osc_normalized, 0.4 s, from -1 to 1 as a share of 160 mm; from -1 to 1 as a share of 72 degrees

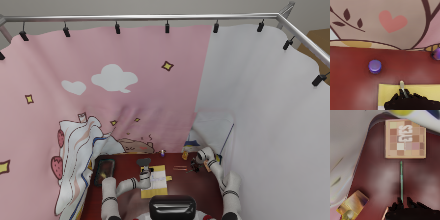R 420 -202 42, 11 4 -99, -93 -36 -12, 15. L 435 151 19, 51 4 -86, 7 -100 0, 5. Camera -56 33 1316, 64 -2 -77, -3 -100 0

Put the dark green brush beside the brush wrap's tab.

[0.047, -0.107, -0.159, 0.004, -0.006, -0.008, 0.54, -0.085, 0.000, -0.007, 0.004, -0.011, 0.004, 1.00]
